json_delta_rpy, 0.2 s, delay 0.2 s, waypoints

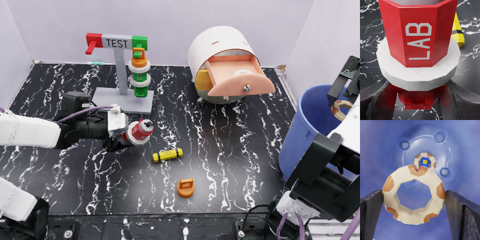R 194 -455 296, 50 -34 -80, -60 -80 -3, 71. L 266 91 86, 23 -91 -35, -93 -10 -35, 46. Camera -254 -10 708, 69 -6 -72, -2 -100 6

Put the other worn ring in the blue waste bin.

{"right": {"position": {"x": -4.0, "y": -9.7, "z": -58.6}, "rotation": {"roll": -2.8, "pitch": -1.2, "yaw": -1.0}, "grip": 0.34}, "left": {"position": {"x": -0.5, "y": -0.3, "z": 0.2}, "rotation": {"roll": 0.3, "pitch": 0.2, "yaw": -0.4}, "grip": 0.00}}
